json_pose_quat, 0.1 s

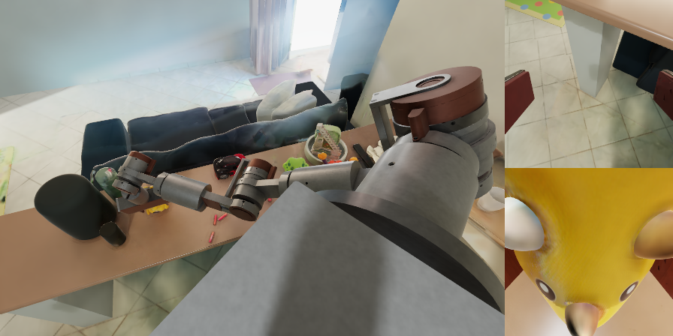R 621 -148 75, 32 -18 -93, -47 -88 0, 84. L 546 424 76, 74 1 -68, 1 -100 0, 84. Base. Head -49 52. Camera 41 -49 882, 41 -47 -78, -75 -66 0
{"right": {"position": [0.621, -0.148, 0.075], "rotation": [0.048, 0.953, -0.240, 0.179], "gripper": 0.084}, "left": {"position": [0.546, 0.424, 0.076], "rotation": [0.002, -0.915, -0.003, -0.403], "gripper": 0.084}, "base": [0.000, 0.000, 0.000], "head": [-0.849, 0.900]}

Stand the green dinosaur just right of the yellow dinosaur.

{"right": {"position": [0.617, -0.148, 0.086], "rotation": [0.047, 0.952, -0.244, 0.179]}, "left": {"rotation": [0.002, -0.916, -0.003, -0.402]}}
